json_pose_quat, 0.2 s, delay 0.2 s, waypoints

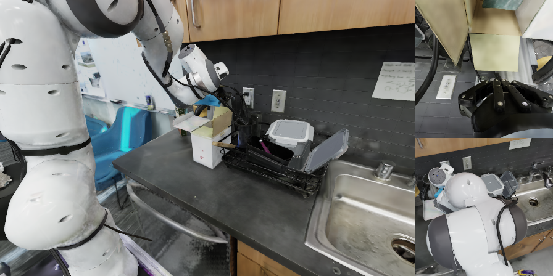R 704 43 230, 68 -2 -74, 1 100 -2, 1. Camera -64 -407 504, 71 53 -45, 57 -82 -7
{"arm": {"position": [0.704, 0.043, 0.230], "rotation": [0.362, -0.002, 0.932, -0.012], "gripper": 0.001}}

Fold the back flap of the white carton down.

{"arm": {"position": [0.652, 0.045, 0.214], "rotation": [0.280, 0.013, 0.960, -0.003], "gripper": 0.000}}
